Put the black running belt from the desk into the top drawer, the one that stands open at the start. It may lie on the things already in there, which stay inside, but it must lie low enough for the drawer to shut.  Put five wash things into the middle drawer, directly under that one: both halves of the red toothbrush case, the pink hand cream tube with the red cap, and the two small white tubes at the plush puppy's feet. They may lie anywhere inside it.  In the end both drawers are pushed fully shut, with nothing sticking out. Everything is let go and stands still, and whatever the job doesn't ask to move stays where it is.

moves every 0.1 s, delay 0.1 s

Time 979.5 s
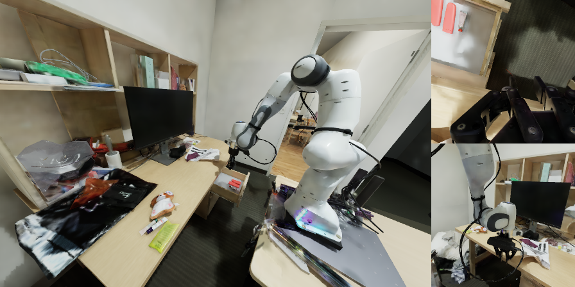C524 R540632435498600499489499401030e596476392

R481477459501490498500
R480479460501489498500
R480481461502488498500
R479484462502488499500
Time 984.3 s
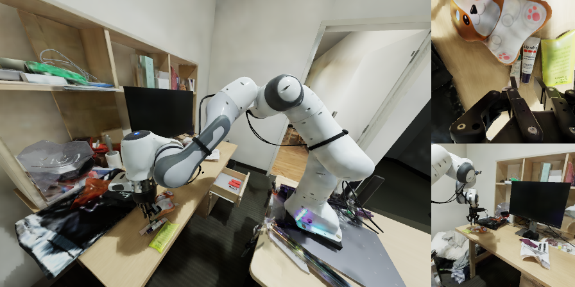C524 R448625326501600498584498446030e548504363

R495498506503503501500
R495498506503503501500
R496498505503502501500
R497499504
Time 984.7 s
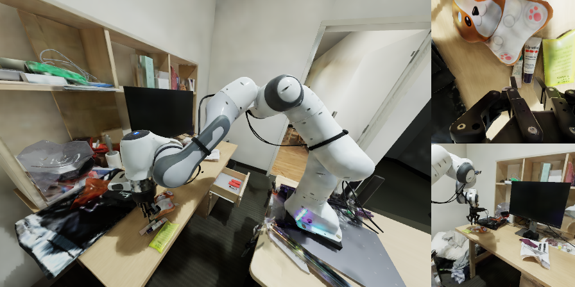C524 R447624327501600498583498445030e548505363

R499500503
R500501502
hold
hold
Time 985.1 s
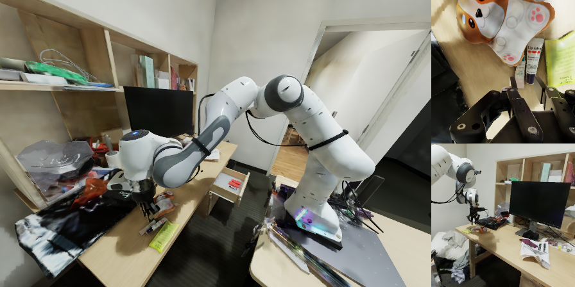C524 R446624328500600500583500444030e548505363

hold
hold
hold
R497505495499501500470
R494511491499503500470
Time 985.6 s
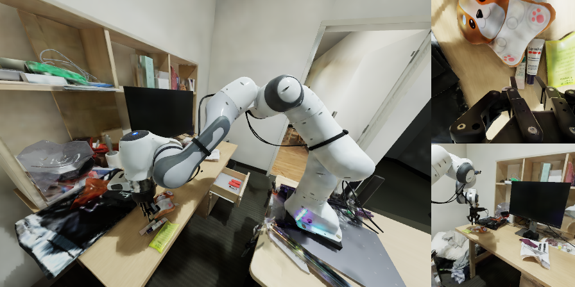C524 R446624328500600501583500444028e547505362

R491516487499504500473
R489518485500504500483
R489516487500503500492
R491510492
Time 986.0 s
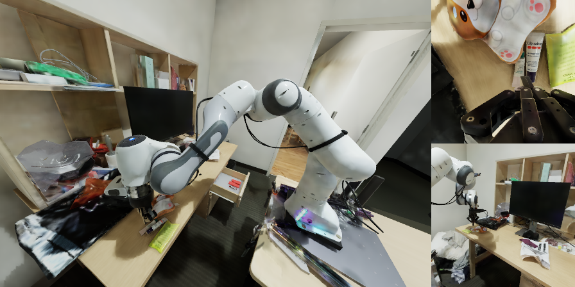C524 R445628325501600500581500442000e546508361

R493504497
R495505501
R496506502
R497509501
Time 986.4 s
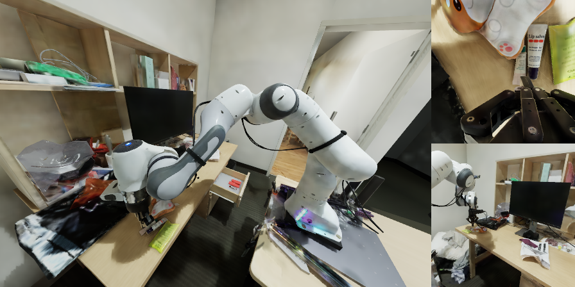C524 R444631323501600500581500441000e544511359

R498508500
R497508499
R497508499
R496508499
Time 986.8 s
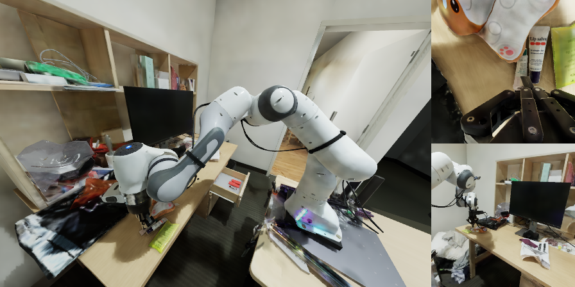C524 R444633324501600501580499441000e543512359

R496508499
R495506498
R495504498
R495502498
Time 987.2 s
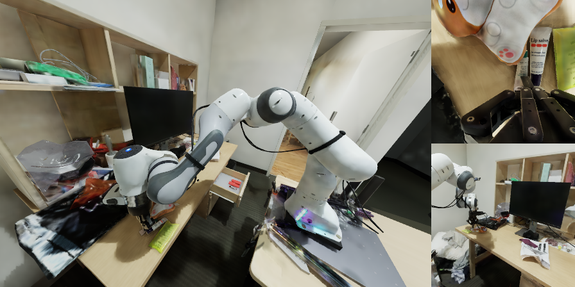C524 R445635324502600501580499441000e543513359

R495500498
R495500499
R495500499
R496500499
R497501499
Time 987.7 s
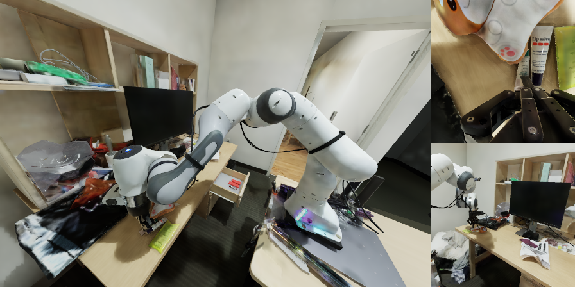C524 R444635324501600501580499441000e543514359

R499501499
hold
hold
hold
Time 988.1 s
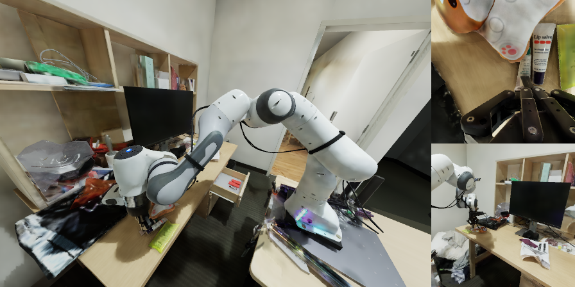C524 R443636323501600500580500440000e543514359

R500499500500500500514
R500499500500500500514
R500499500500500500524
R500499500500500500516
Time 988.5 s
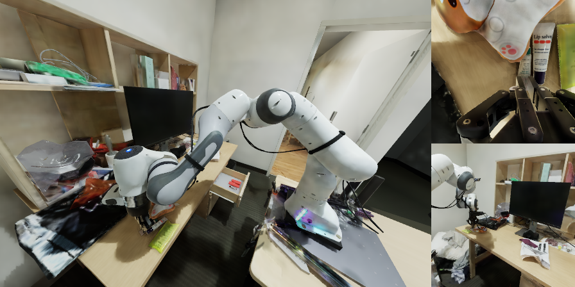C524 R443636323500600500580500440013e543514359

R502500502500500500513
R503500504500500500506
R505501505
R506501507
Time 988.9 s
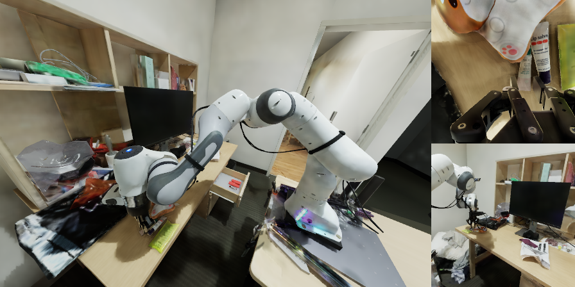C524 R443636324500600500580500440028e543514359

R506502505
R507504504
R507505503
R506506502
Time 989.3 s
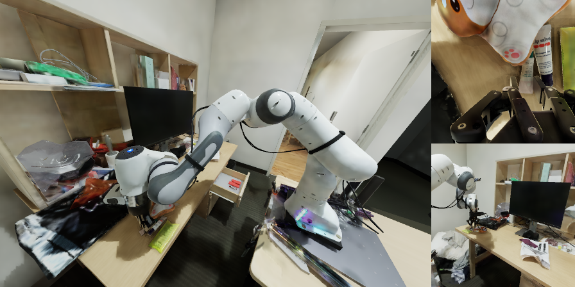C524 R443636325500600501580500440028e543514359

R506506502
R505507501
R505505501
R505504501
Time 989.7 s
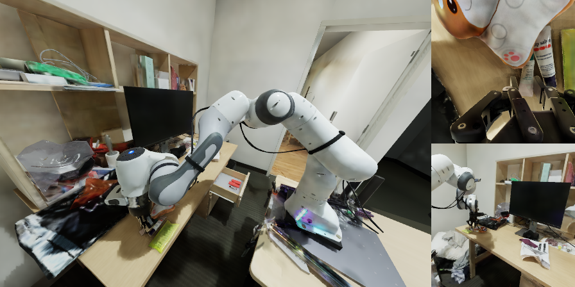C524 R444638325500600501580500440028e542515359

R504502501
R504501501
R504501501
R504501501
R504501501
R504501501
R504500501499500500472
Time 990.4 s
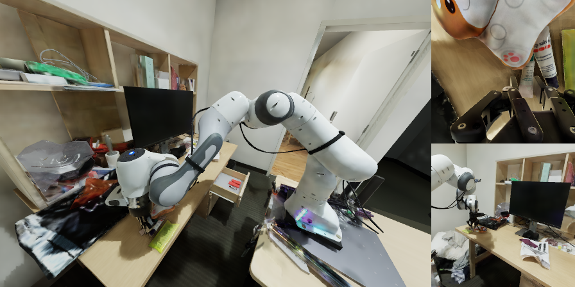C524 R444638325500600501580500440028e542515360

R504500501499500500472
R504500501500500500475
R505497501500500500480
R500491494500500500480
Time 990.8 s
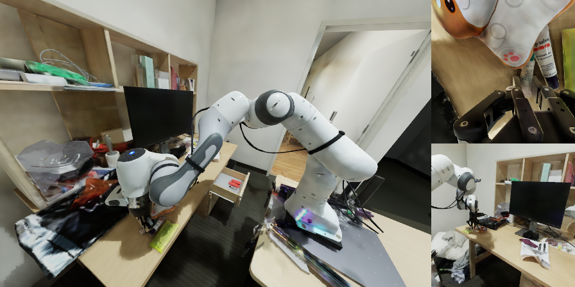C524 R444638325500600500580500440020e542515360

R494485487500500499480
R495461488
R497437492
R508438509501504499490
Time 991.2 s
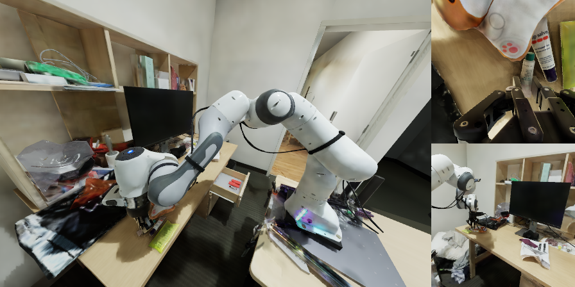C524 R442635322499600500581501441020e543514359

R519446524501508499490
R529462533500510498490
R537478538499511497490
R539487538498512498490
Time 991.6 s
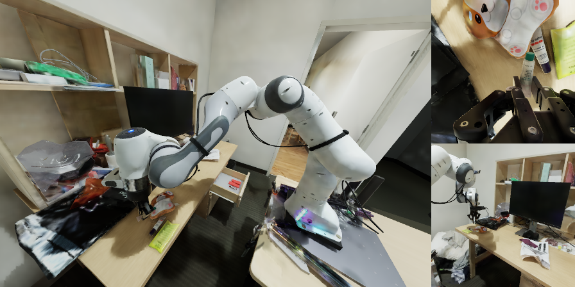C524 R443621329497600502577504436020e548504362

R539491536498512499490
R539492536498512500490
R538490536499512500490
R537489536499513501490
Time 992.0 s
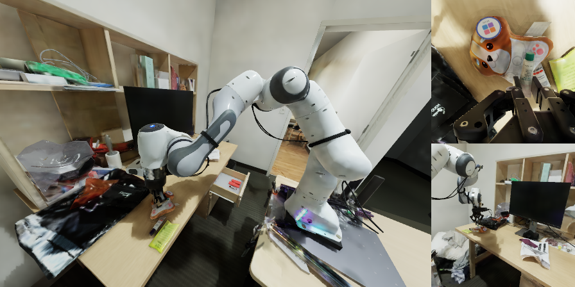C524 R451622342497600502569504428020e553497368

R536488537500513501490
R536488538500513501490
R535488538500513501490
R535488538500513501490
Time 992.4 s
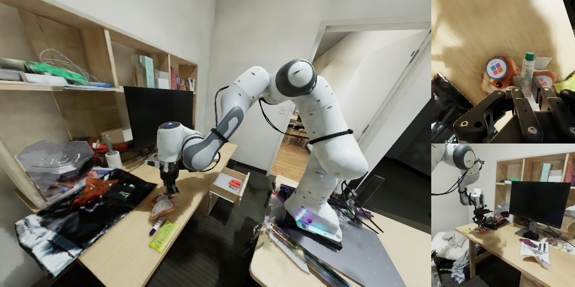C524 R460622354495600503560505420020e560491371

R534488538500513501490
R533488538500512501490
R532488538500512502490
R532488538500513502490
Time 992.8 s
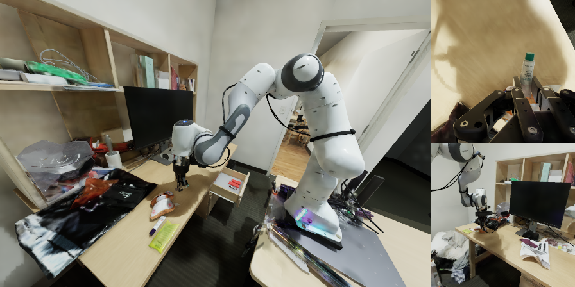C524 R468621367494600504550506414020e566486374

R531488537499513502490
R531488537499513502490
R530488538500513502490e523481494
R530489538500513501490e521482493
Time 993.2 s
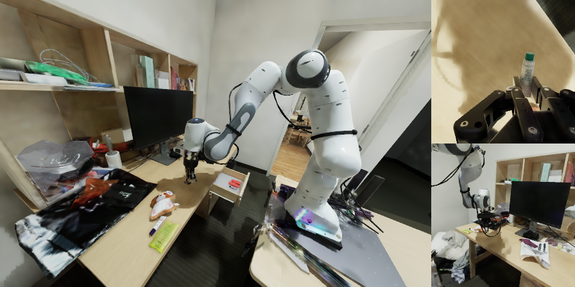C524 R477621379493600505539507408020e571482375

R529489537500513501490
R528488536500512502490
R528488537500512502490
R528489538500512502490
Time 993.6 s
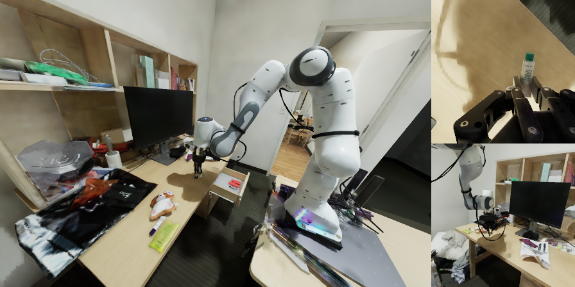C524 R485621392492599506528508404020e575479376

R528489538500512502490
R527489537500512502490
R526490537500512502490
R526490538500512503490
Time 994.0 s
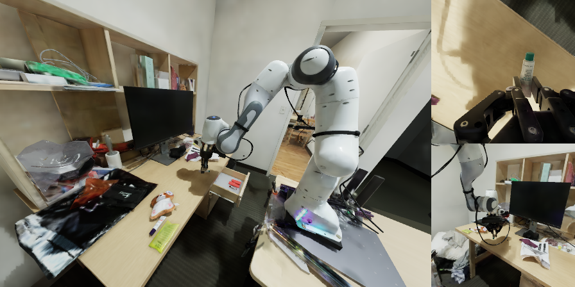C524 R493621404491599508516509402020e580477377

R525490538500513503490
R526490538500513502490
R526490538500512502490
R525490537500512502490
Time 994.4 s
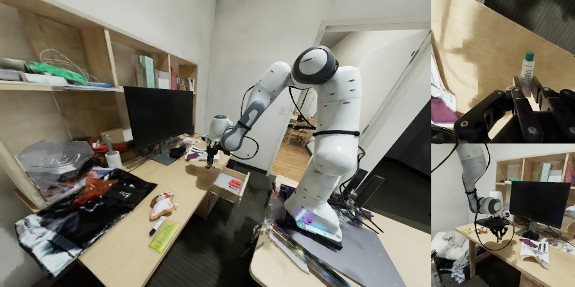C524 R501621417490599510504510401020e583476380

R524490538500512503490
R524491538500512503490
R524491539500512502490
R525491539500511502490
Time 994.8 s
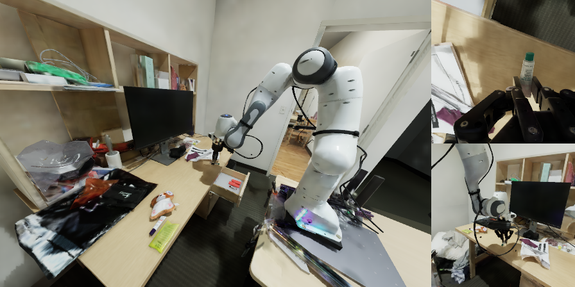C524 R509620429490599512491511401020e586475382

R525491539500511502490
R524491538500511503490
R526492537500511503490
R528494536500511503490
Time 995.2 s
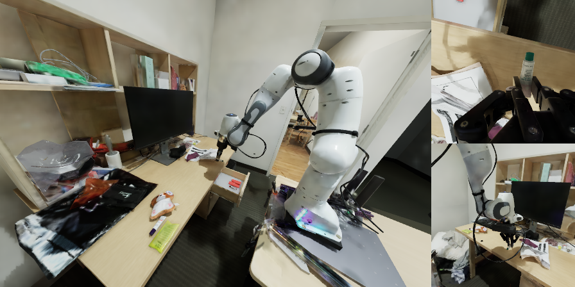C524 R518620441489598514478511403020e589475385

R530495535500510502490
R533497532500508502490
R534498530499506502490
R535499529499504502490
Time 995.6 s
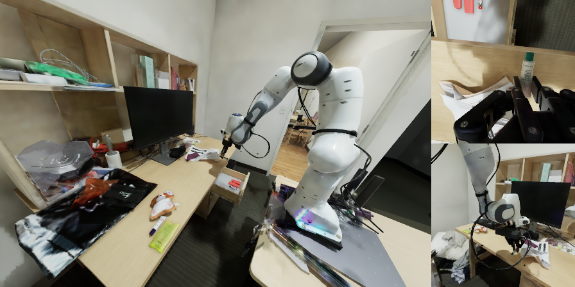C524 R528620452489598516467511406020e592475387

R537500527499503501490
R537501524500503501490
R537502522500503502490
R537503520500502502490
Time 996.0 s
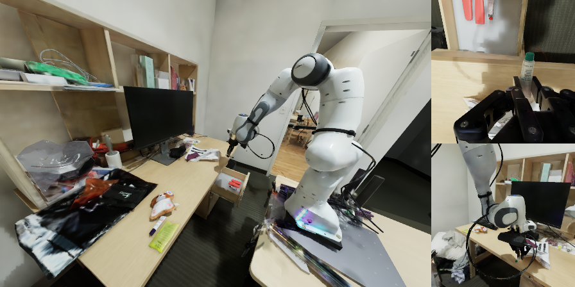C524 R540621460490598516462511408020e597475390

R539504520499502502490
R539504520499502502490
R536510519499503502490
R534516519500503502490
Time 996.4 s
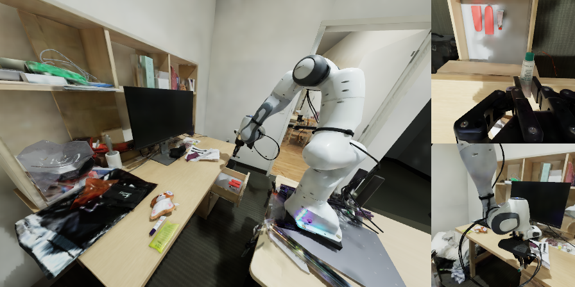C524 R554623466490598517458511410020e601476392

R531521518500503502490
R524530516
R519538516499500502490
R514543515
